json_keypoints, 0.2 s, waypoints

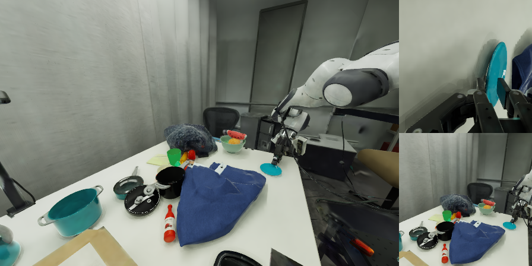R 408 -362 22, 20 81 -56, 13 54 83, 21. Camera 429 357 410, 50 -80 -33, -85 -53 -1
{"arm": {"points": [384.1, -458.8, 88.6, 404.9, -373.3, 4.4, 410.5, -350.9, 38.8]}}

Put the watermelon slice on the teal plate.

{"arm": {"points": [385.1, -460.3, 91.4, 406.3, -374.9, 7.2, 411.8, -352.2, 42.0]}}
